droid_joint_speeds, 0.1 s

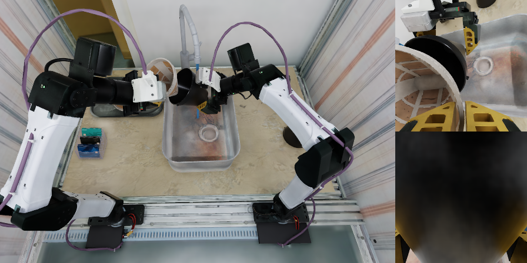R joints 27 97 95 -46 -39 -52, 340 -13 292, 18 80 -58, 97 -5 23, 81. L joints -26 78 107 -75 25 58, 245 106 400, 39 -65 -65, -89 -8 -45, 3. Camera -119 0 849, 49 0 -87, -1 -100 -1

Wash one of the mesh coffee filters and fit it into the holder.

[0.00, 0.06, -0.63, 0.44, 0.02, -0.01, 0.57, 0.00, 0.00, 0.00, 0.00, 0.00, 0.00, 1.00]
